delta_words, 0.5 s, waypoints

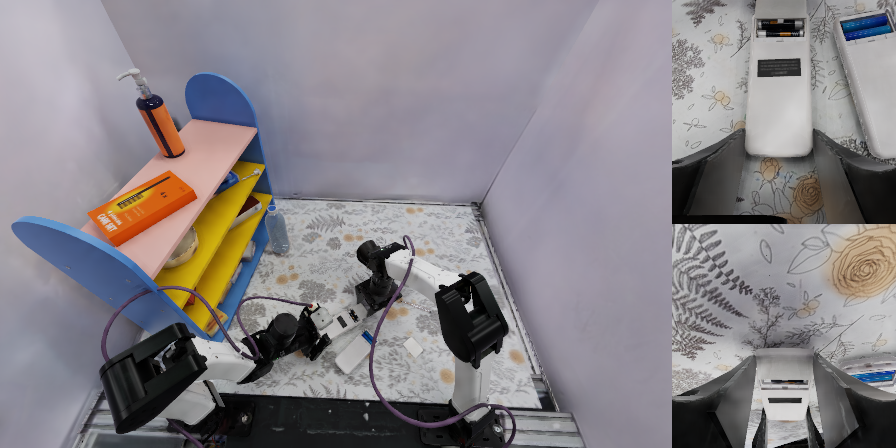R 105 834 366, -1 100 -1, 51 0 -86, 46. L -21 836 289, 75 46 47, 53 0 -85, 53. Camera 859, 1 77 64, 100 -1 0

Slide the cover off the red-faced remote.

R right 1 up 48 away 10 tipaway 7 tipleft 2 close 11 L close 14
